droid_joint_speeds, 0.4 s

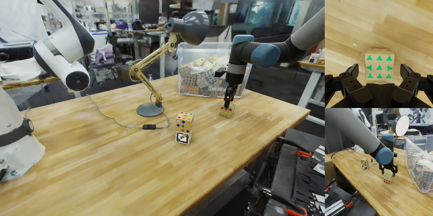R joints -222 -62 113 -140 -90 -43, 499 -262 69, 1 1 -100, 2 -100 -1, 77. Camera 368 486 431, 51 -71 -49, -82 -57 -2

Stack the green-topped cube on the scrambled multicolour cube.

[0.00, 0.07, 0.02, -0.09, 0.00, 0.00, 0.11]
